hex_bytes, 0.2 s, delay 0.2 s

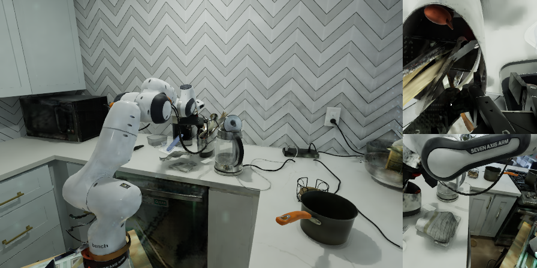R -40 384 1386, 13 85 51, -99 7 14, 37. Camera 549, 0 28 96, 100 0 0

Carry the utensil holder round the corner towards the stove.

80C7FE852800800800914
